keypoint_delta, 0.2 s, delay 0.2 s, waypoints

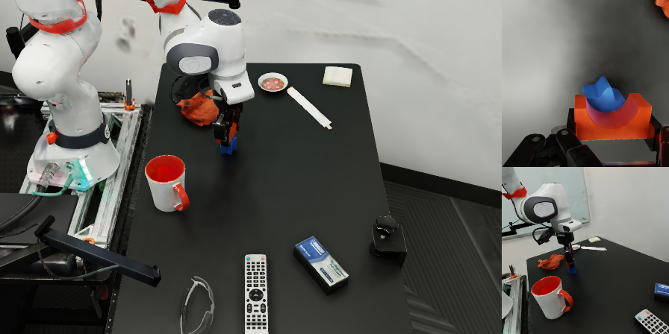R -51 1029 1133, 0 100 1, 36 -1 93, 61. Camera 1079, 0 71 70, 100 0 0

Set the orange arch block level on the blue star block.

R499499500489501475508501527
